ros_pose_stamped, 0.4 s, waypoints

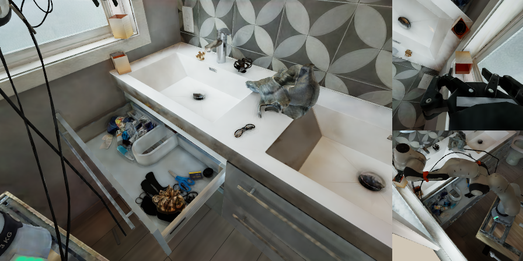R 795 295 273, 39 11 -91, -26 97 0, 83. Camera 101 -487 447, 62 35 -70, 44 -89 -5
pose: {position: {x: 0.7953, y: 0.2952, z: 0.2726}, orientation: {x: -0.128, y: 0.970, z: 0.027, w: 0.206}}
gripper: {position: 0.0828}

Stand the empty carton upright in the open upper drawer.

pose: {position: {x: 0.8339, y: 0.3047, z: 0.1967}, orientation: {x: -0.115, y: 0.968, z: 0.026, w: 0.220}}
